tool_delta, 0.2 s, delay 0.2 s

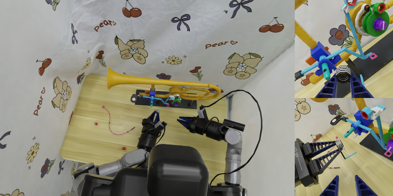R 189 1070 363, -83 30 47, 56 47 69, 25. L 67 1105 409, 31 17 94, 79 51 -35, 20. Camera 1292, 1 91 41, 100 -1 0

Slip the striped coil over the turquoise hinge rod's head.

R500500500500500500499 L482491502518500508480
